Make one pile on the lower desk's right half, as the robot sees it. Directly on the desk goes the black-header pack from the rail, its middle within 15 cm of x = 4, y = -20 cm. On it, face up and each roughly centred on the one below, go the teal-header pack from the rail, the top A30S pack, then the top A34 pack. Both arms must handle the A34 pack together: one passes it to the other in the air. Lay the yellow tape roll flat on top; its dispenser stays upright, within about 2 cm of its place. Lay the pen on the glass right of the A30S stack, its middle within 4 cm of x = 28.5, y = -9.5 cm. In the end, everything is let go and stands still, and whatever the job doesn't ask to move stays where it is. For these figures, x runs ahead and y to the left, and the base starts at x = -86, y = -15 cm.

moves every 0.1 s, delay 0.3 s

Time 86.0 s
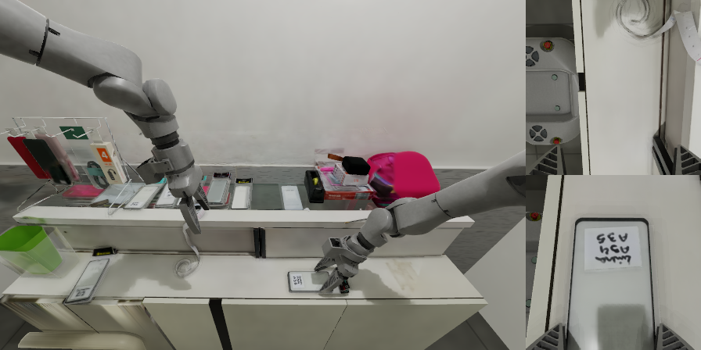C534 R555682344458591501502500600076e617539295 L459608349516599499503501600084e419471287 E500533

hold
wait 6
R499495502e500497501
R497483506500503499500e502488500
R495465510499506499500e505476497
R491447510498508499500e508465494
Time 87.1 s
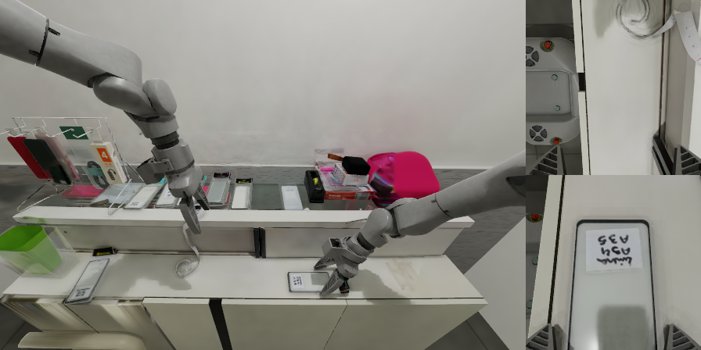C534 R555682344458591501502500600086e618536294 L459608349516599499503501600084e419471287 E500533

R488434505497509499500e510458489
R484425495497509499500e511454484
R482421481496507499500e512453478
R481422469495505499500e511456474
R484428459495503498500e511462472
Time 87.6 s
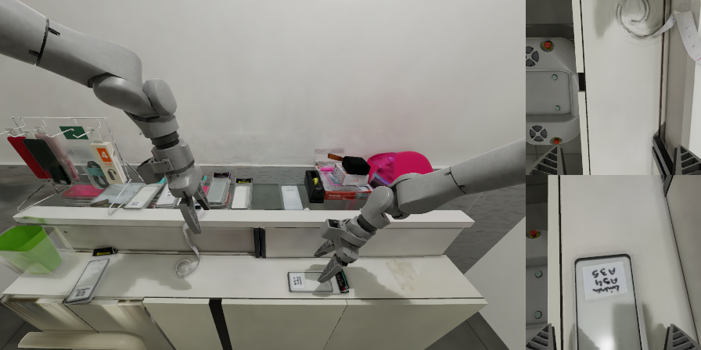C534 R550657344460592502515504599086e621522290 L459608349516599499503501600084e419471287 E500533

R488437453495501498500e510468471
R491449453496499498500e508475474
R494462462497499498500e506483480
R497477475e503490488
R499490489e501496495
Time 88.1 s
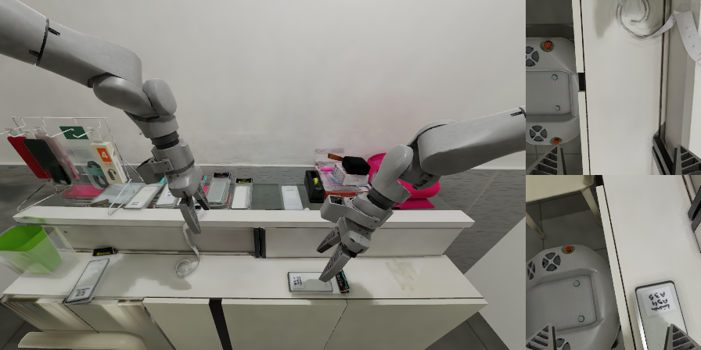C534 R543626324463593495519512597086e625506279 L459608349516599499503501600084e419471287 E500533

R499497497
R500499498
R500499498
R499500498
R499500498
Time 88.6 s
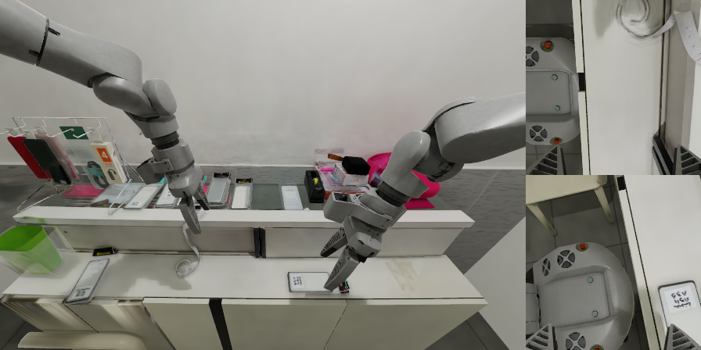C534 R542620318464593495519513597086e627502274 L459608349516599499503501600084e419471287 E500533

hold
hold
R500500504500501499500e497498505
R501500520502504499500e496498508
R504500542505510498500e494499511
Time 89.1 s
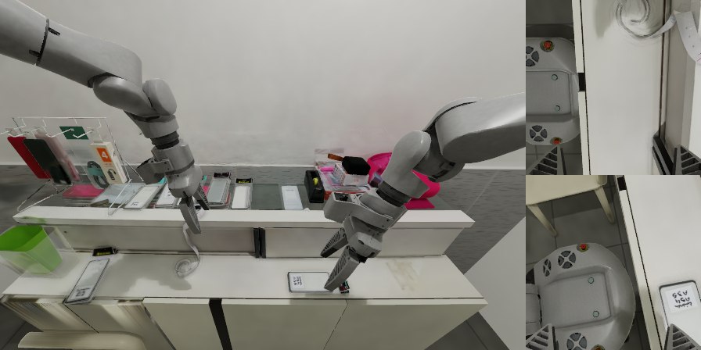C534 R542620317464593494519514597086e626502275 L459608349516599499503501600084e419471287 E500533

R507499562508515498500e492501515
R511497577509518498500e490502519
R514493588510522498500e488503523
R517490595511525497500e485505526
R520488597511526497500e483508528
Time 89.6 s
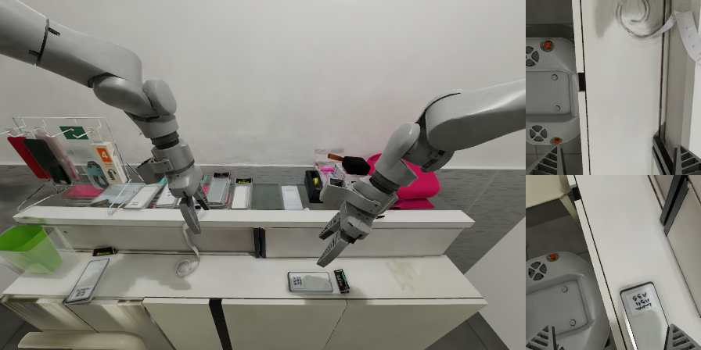C534 R544618340466594510538504593086e623502280 L459608349516599499503501600084e419471287 E500533

R522486593510527498500e481511529
R522485586509529499500e480513529
R521486576507529500500e478516529
R519489563504528500500e476519529
R516493550501527501500e476522527
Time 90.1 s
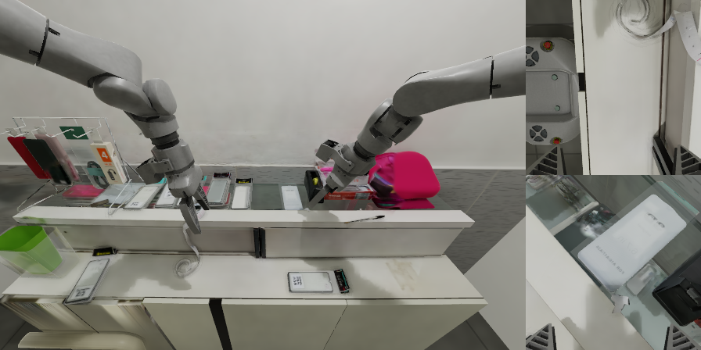C534 R553608388481589540576488564086e615506293 L459608349516599499503501600084e419471287 E500533

R512499536498525503500e476523525
R510504524496523504500e478523521
R507508514495521504500e479523518
R503510506494518504500e481522515
R501512500493515504500e482520513
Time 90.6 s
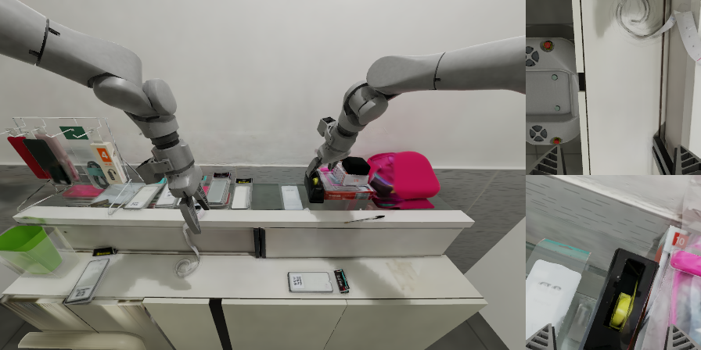C534 R559602412497588547597491523086e604514305 L459608349516599499503501600084e419471287 E500533

R500512497493511503500e485517510
R500510496495508502500e489513507
R500507497497505501500e494508504
R501504499e497504502
R501501501
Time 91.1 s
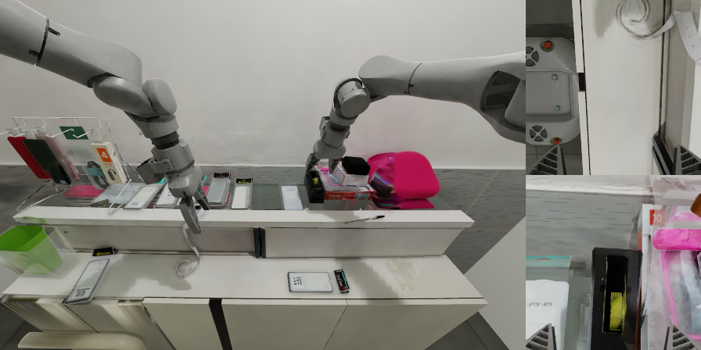C534 R559606413501592538600499500086e596522311 L459608349516599499503501600084e419471287 E500533

hold
hold
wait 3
R500500501500500500460
R500500501500500500460
R500500500500500500460
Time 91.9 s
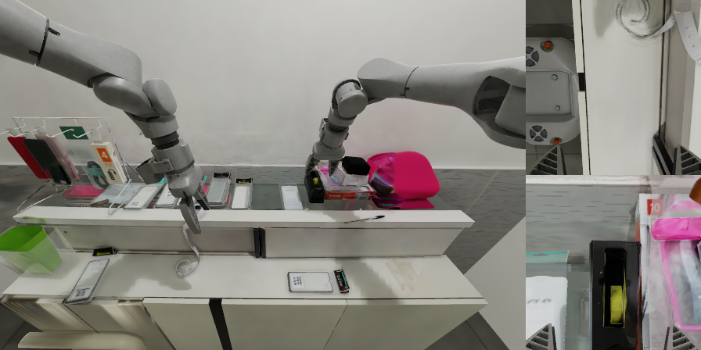C534 R559607412501593537600499498086e595524312 L459608349516599499503501600084e419471287 E500533

R500500500500500500477
R500500500500500500485
hold
hold
hold
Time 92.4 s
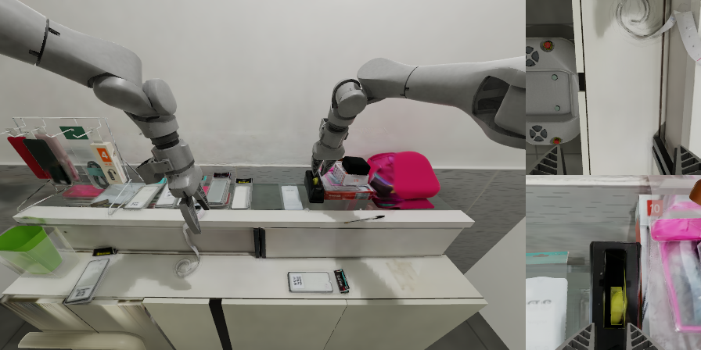C534 R559606412501593537600499498018e595524312 L459608349516599499503501600084e419471287 E500533

R501508505e496505502
R502524514e486514507
R504540518e478523509
R503538511e481521508
R501522503e490512504
R500507500
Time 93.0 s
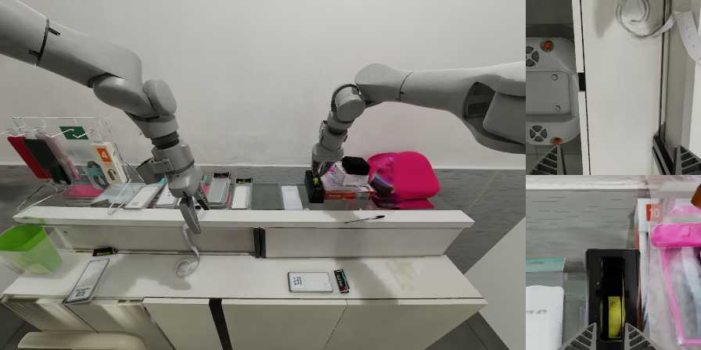C534 R560613418501592538600500497018e592527313 L459608349516599499503501600084e419471287 E500533

R500502500
hold
hold
hold
hold
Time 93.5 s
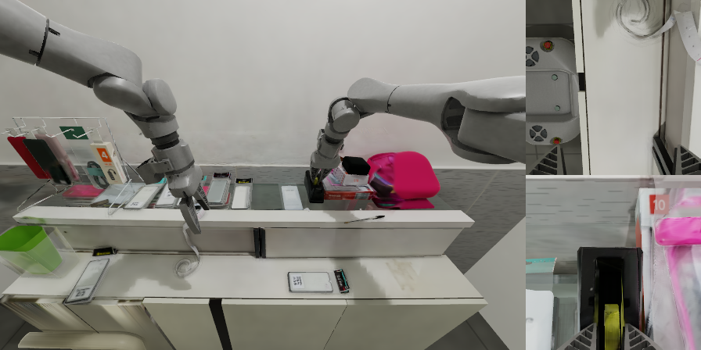C534 R560618419501593538600500497018e588531315 L459608349516599499503501600084e419471287 E500533

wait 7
R500501499500500500495
R500501499500500500495
R501501500500500500492
R502501501500501500494
R501500501500501500495
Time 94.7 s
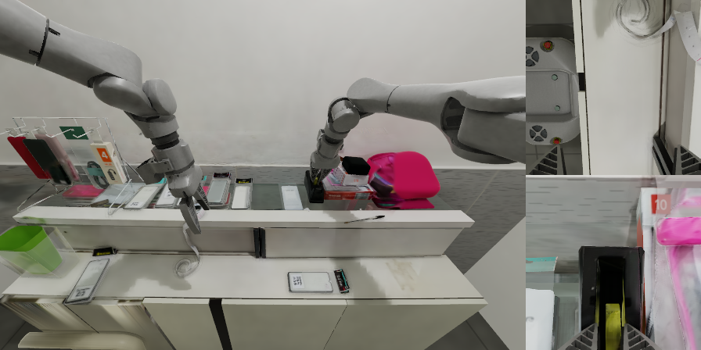C534 R560619418501593538600500498013e588531315 L459608349516599499503501600084e419471287 E500533

R500500500500500500495
R500500500500500500495
R500500500500500500505
hold
hold
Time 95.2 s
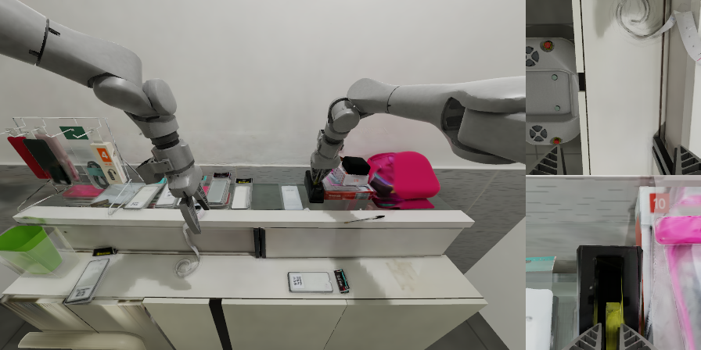C534 R560619418501593538600500498010e589531315 L459608349516599499503501600084e419471287 E500533

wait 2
R500485501e497493502
R500456501e493480503
R499445501e492476503
R498464502e494484502
R499488501
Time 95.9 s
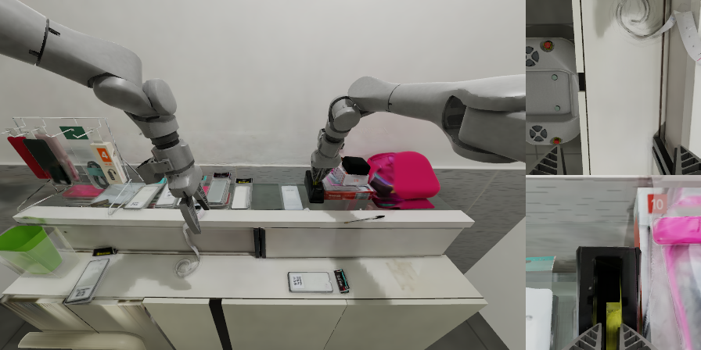C534 R561613418502593537600499497010e588530315 L459608349516599499503501600084e419471287 E500533

R499497501
hold
hold
hold
hold
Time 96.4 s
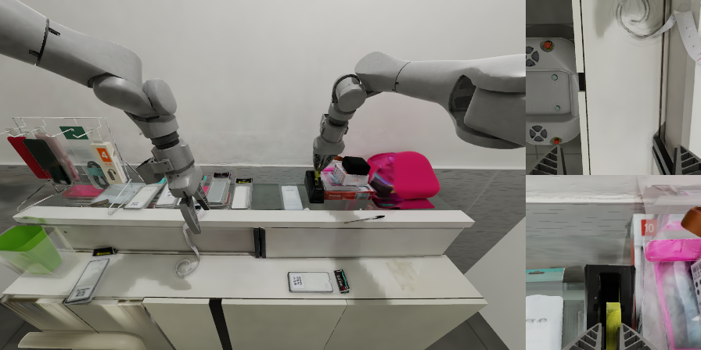C534 R560604418502593537600499497010e587525315 L459608349516599499503501600084e419471287 E500533

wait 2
Re500500500
R502498500501497500500e504497499
R503496499502494499500e510494497
R507495498503491497500e516491494
R507494496503489497500e519489492
R507493493503487497500e524487489
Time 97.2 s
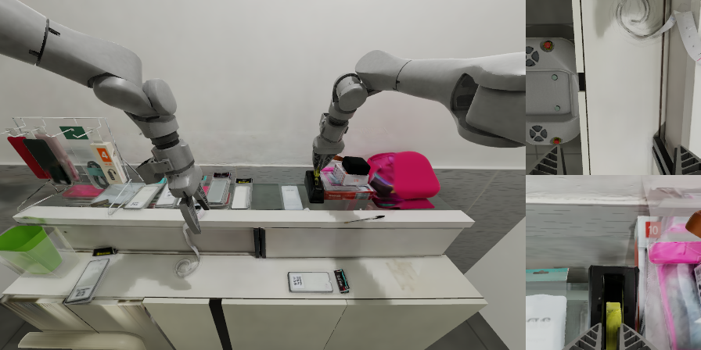C534 R560603418500592539600499502010e589523314 L459608349516599499503501600084e419471287 E500533

R506493487503484497500e528486486
R504494480503482497500e532486482
R501496472502481497500e533487479
R498498466501480498500e532488477
R494500460500479499500e532490474
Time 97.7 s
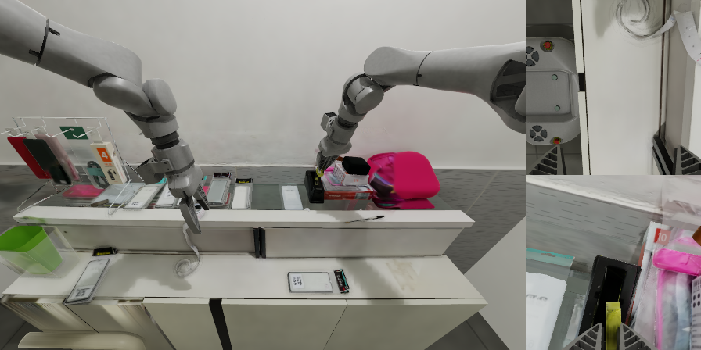C534 R562602412495591542596493527010e600518308 L459608349516599499503501600084e419471287 E500533

R491501454500478500500e531492472
R488502449499478500500e530495471
R486502445498479500500e526497472
R485503443498479501500e524499472
R486503443498480501500e522501473
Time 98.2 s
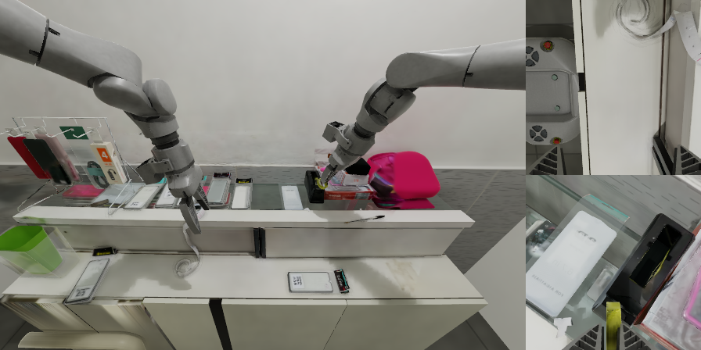C534 R558603390482591536579491561010e615514296 L459608349516599499503501600084e419471287 E500533

R484500447498482501500e518502476
R485500453499485501500e514503480
R489501461499487501500e511504483
R491499471499490501500e508503487
R493498484500494501500e504502493
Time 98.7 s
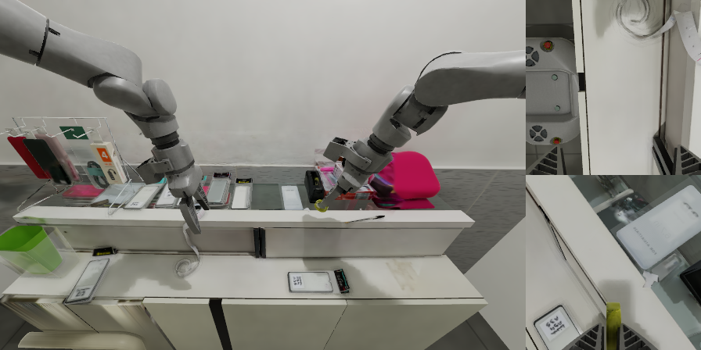C534 R551606362472593524555495584010e624514284 L459608349516599499503501600084e419471287 E500533

R497499495e502501497
hold
R498499502
R498499501
R498499501
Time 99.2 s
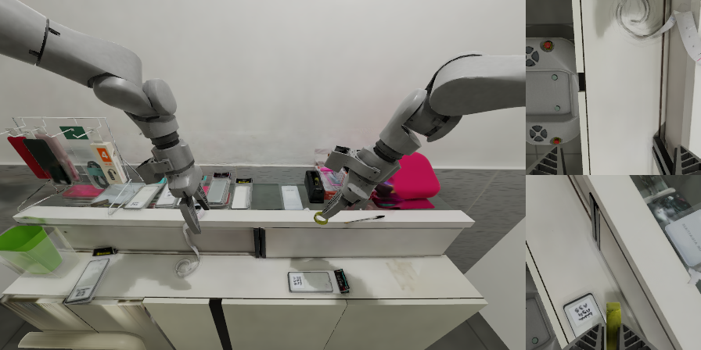C534 R549606354469593520547496588010e627514280 L459608349516599499503501600084e419471287 E500533

R499500502
hold
hold
R498503499499501501500e500502501
R492511493495502504500e500506502
R481521485490504510500e500514504
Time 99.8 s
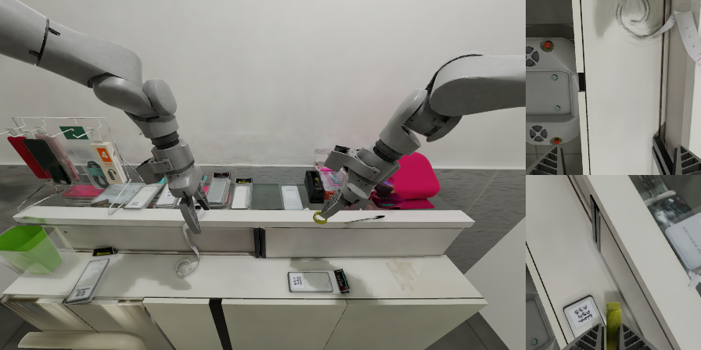C534 R548606354469593521546496589010e627515280 L459608349516599499503501600084e419471287 E500533

R472530479485506515500e500522505
R467536475481508519500e500529505
R464539475478511521500e500534504
R465540478477514523500e500538502
R471543483478517523500e500542497
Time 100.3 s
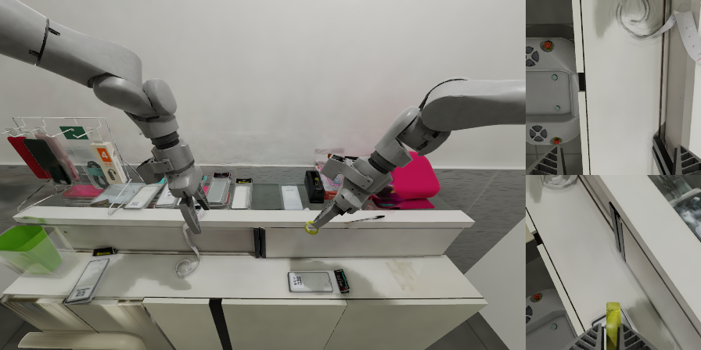C534 R539615348453588508551520583010e627523281 L459608349516599499503501600084e419471287 E500533

R479545491479521523500e501544493
R490548498480524522500e501544488
R504553503482525519500e500543485
R518558505484526515500e500541482
R531563504486526512500e500538478
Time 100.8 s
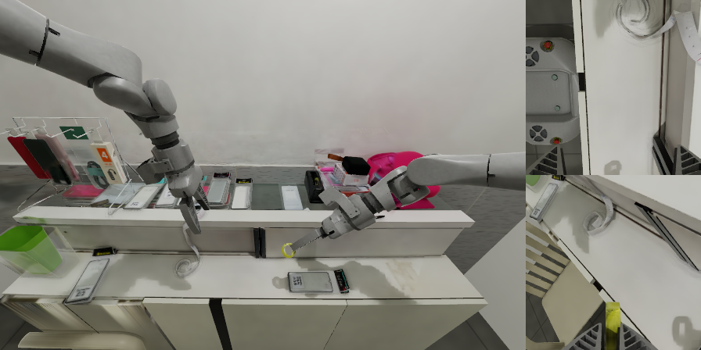C534 R526634343422563502555566551010e627541279 L459608349516599499503501600084e419471287 E500533

R541565501489525508500e500533477
R547564496491523505500e501528476
R548557492493520502500e501523477
R544548489495516500500e501518480
R535535490497512500500e501512484
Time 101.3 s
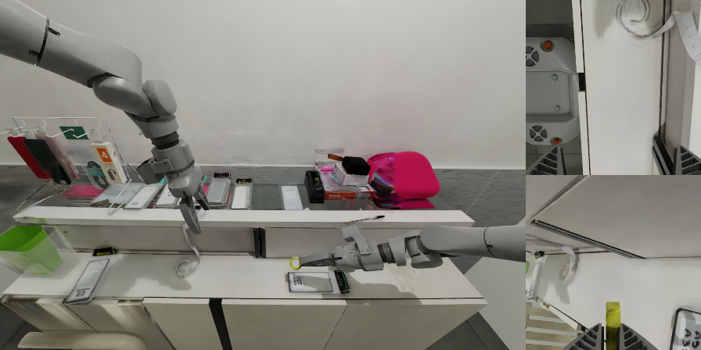C534 R541662347417549526553584512010e627557270 L459608349516599499503501600084e419471287 E500533

R522521493498507500500e500507490
R509509497499503500500e500503496
R502501500
hold
hold
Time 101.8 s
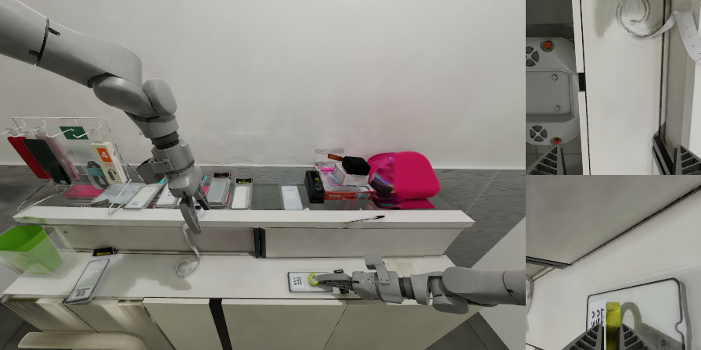C534 R555677343423551537555584499010e627563263 L459608349516599499503501600084e419471287 E500533

hold
R499500500500501501520
R500500500500501500520
R500500500500500500513
hold
hold
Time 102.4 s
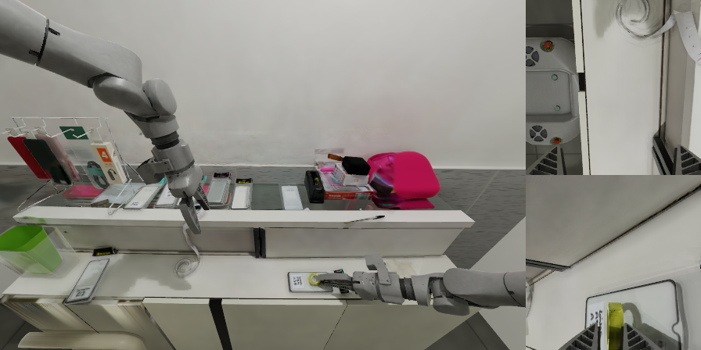C534 R556677343423551538554584499027e627564263 L459608349516599499503501600084e419471287 E500533

hold
hold
hold
hold
hold
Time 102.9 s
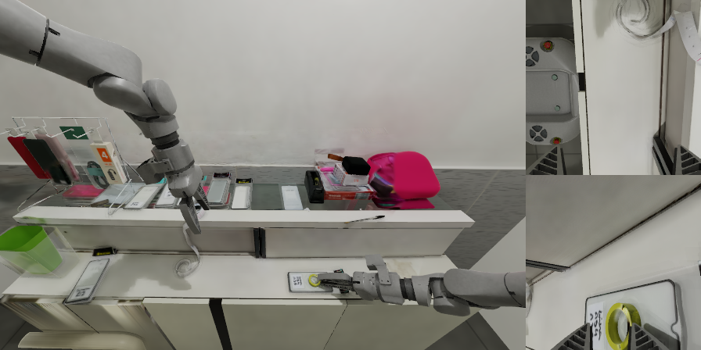C534 R556677343423551538555584499028e628563262 L459608349516599499503501600084e419471287 E500533

hold
R507493497e504494495
R520480491e510484486
R525476489e512481482
R517485496e507488489
R506495499
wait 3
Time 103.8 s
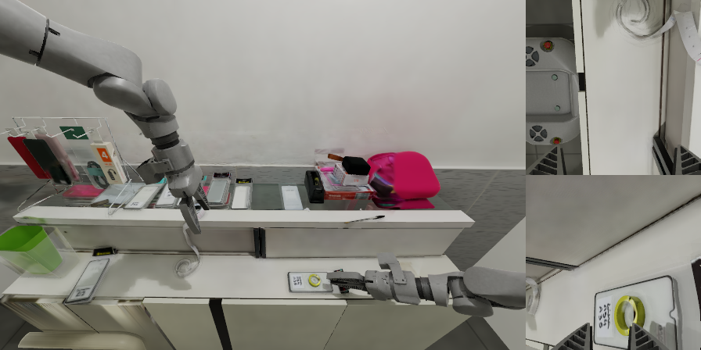C534 R562670341423551538555584499028e630558258 L459608349516599499503501600084e419471287 E500533

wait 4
R499498501e500499502
R495490503501496500500e500496506
R492479509504491499500e499493511
R490469512505486498500e499489517
R492463513506483497500e499484520
R497457515507482496500e499479523
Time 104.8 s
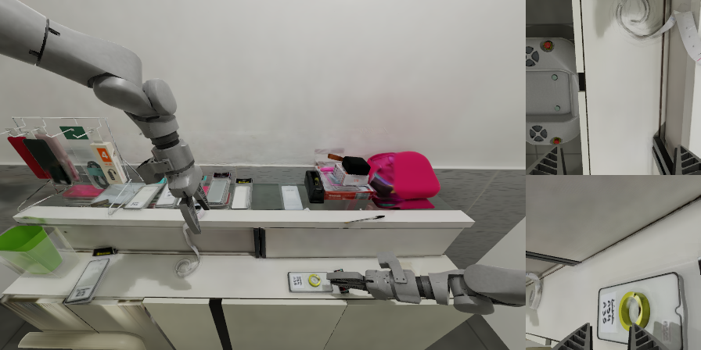C534 R561667340421551534555583504028e631556260 L459608349516599499503501600084e419471287 E500533

R505454516507482493500e499474522
R514452519507482490500e499470521
R522451520507483489500e499468520
R531452520506485487500e499466517
R538452521506488486500e499465513
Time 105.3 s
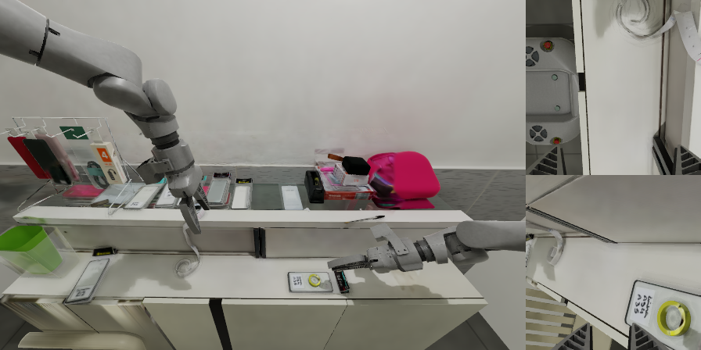C534 R562649342419558512559576529028e630546269 L459608349516599499503501600084e419471287 E500533

R540453521506491486500e499466508
R540456521505494486500e500469505
R535461518504496488500e499474503
R528469513503498491500e500480501
R517480509502499495500e500487500
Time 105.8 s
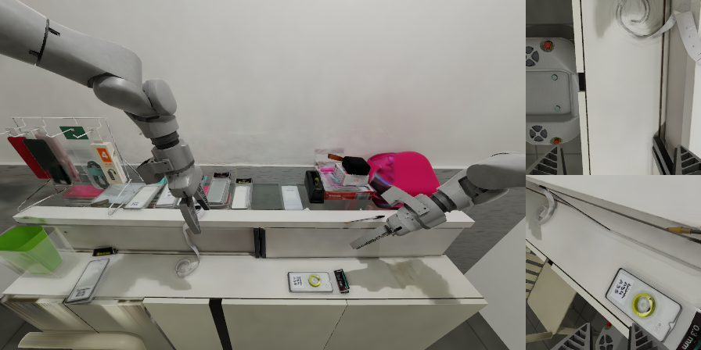C534 R580629348434575502567558546028e630531274 L459608349516599499503501600084e419471287 E500533

R507490506e500494500
R502497503
hold
hold
hold
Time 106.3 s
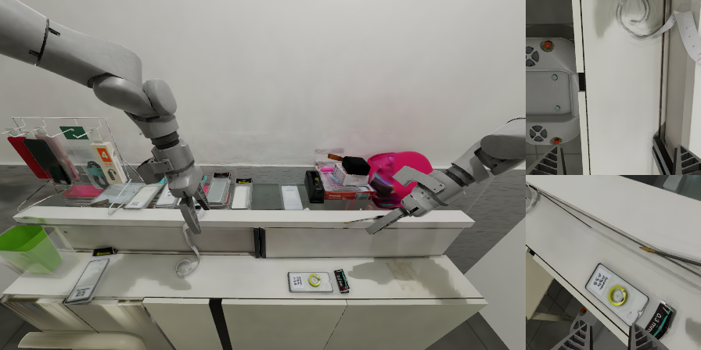C534 R588621351441580502571551549028e630524275 L459608349516599499503501600084e419471287 E500533

R500501501501498497500e499498502
R502506501502490491500e495491510
R505509503504479483500e489482521
R509510507505470476500e481474531
R512506514507463471500e474467536
R515499523508457468500e467463538
R515490532507454467500e461462537
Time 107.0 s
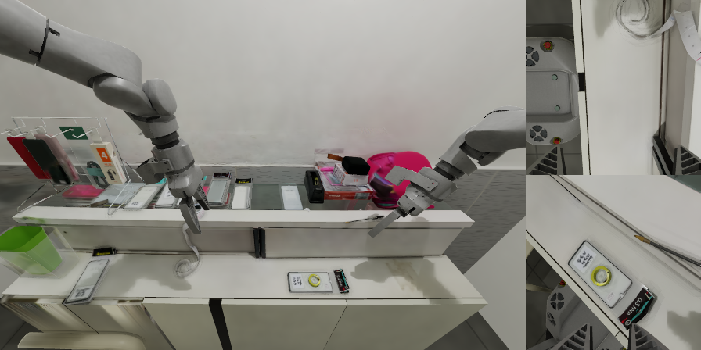C534 R592625351460592493566534567028e625518282 L459608349516599499503501600084e419471287 E500533

R511483538507455468500e457464533
R506479539506458471500e457467527
R500478537504463475500e460472520
R496481530502471481500e467479515
R495488518501482489500e479487508
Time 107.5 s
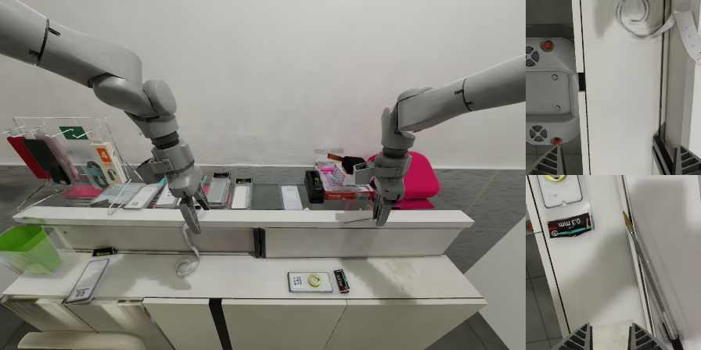C534 R601620366522598498509500600028e610503297 L459608349516599499503501600084e419471287 E500533

R497495507500492495500e491494503
R498500502
R499502499
R499502499
R499502499
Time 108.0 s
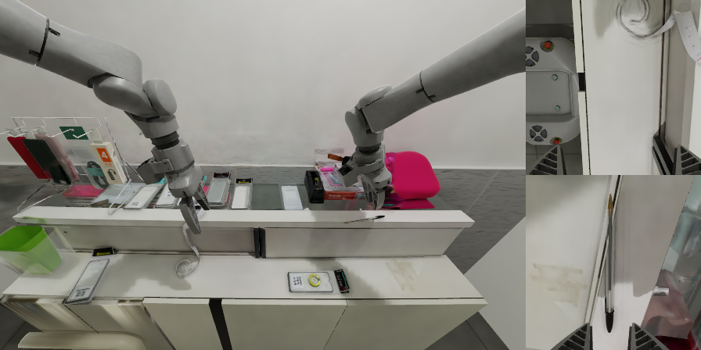C534 R601615374539592508481499598028e599497303 L459608349516599499503501600084e419471287 E500533

R499502499
R499502499
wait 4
R497518500e499510505
R494551499500502501500e495530515
R496560498e494536518
R498537494e496523510
R499512497
hold
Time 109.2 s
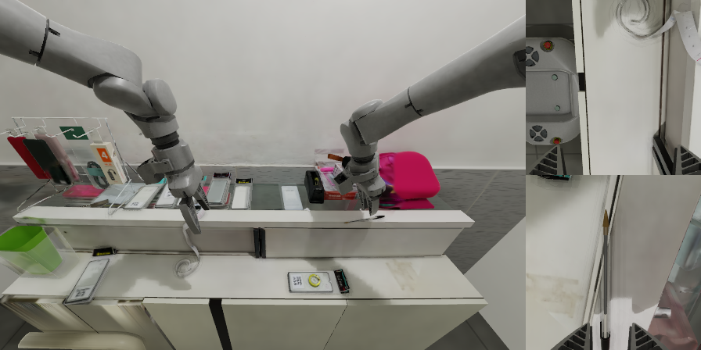C534 R599629374538592508482499598028e598502305 L459608349516599499503501600084e419471287 E500533

hold
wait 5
R500501500500501500495
R500501500500501500495
R500502500500500500494
R500501499500500500494
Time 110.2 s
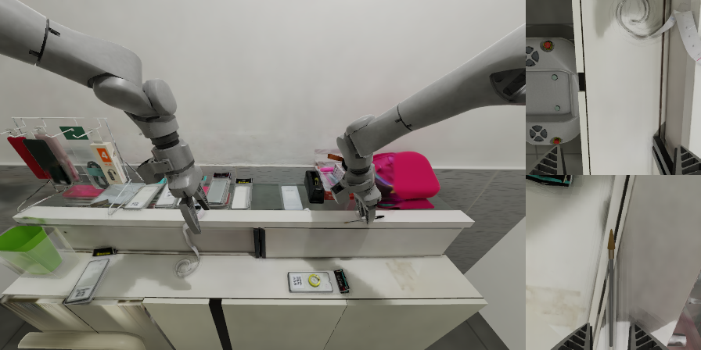C534 R599632374539592507482500598027e598506307 L459608349516599499503501600084e419471287 E500533

R500501499500501500494
R501501498500501500494
R500501499500500500494
R500501499500500500494
R500501500500500500495
